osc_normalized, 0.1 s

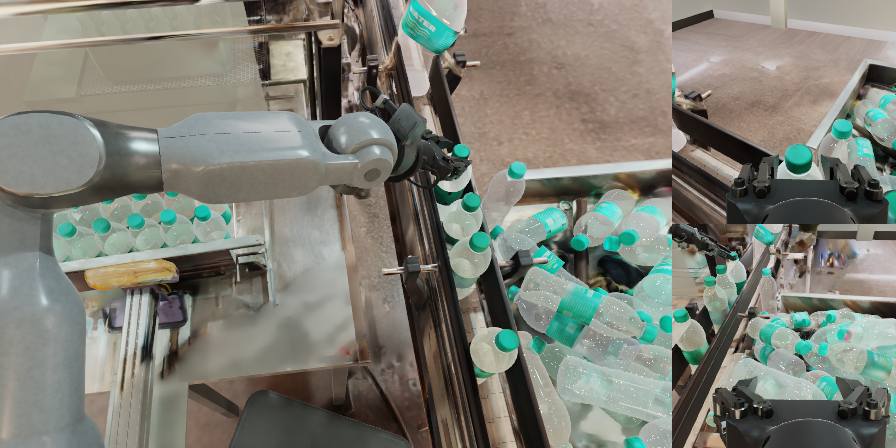R 300 -566 407, 69 41 -60, 51 -86 -1, 89. L 676 -115 345, 66 -49 -57, -60 -80 0, 49. Camera 134 -59 984, 46 15 -87, 31 -95 0

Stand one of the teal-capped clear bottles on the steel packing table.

[0.000, 0.000, 0.000, 0.000, 0.000, 0.000, -1.00, 0.005, 0.000, 0.000, 0.000, 0.000, 0.000, 0.87]
